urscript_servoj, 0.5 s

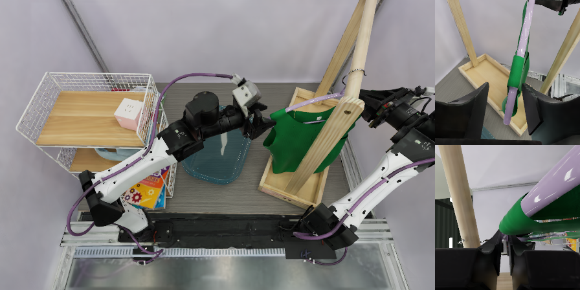R joints -52 66 93 -43 -83 80, 237 -324 498, 85 52 -3, -9 8 -99, 11. L joints -58 85 93 -7 11 0, 223 -114 436, 35 -94 0, -94 -35 0, 49. Camera -173 15 955, 50 1 -86, -1 -100 -2
servoj([-0.9041, 1.1571, 1.6181, -0.7516, -1.4475, 1.3940]) # right
rq_move(224) # right
servoj([-1.0118, 1.4898, 1.6204, -0.1285, 0.2004, 0.0028]) # left
rq_move(116) # left

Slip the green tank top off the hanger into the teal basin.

rq_move(255) # right
servoj([-1.0157, 1.5777, 1.7147, -0.1520, 0.3034, 0.0021]) # left
rq_move(127) # left
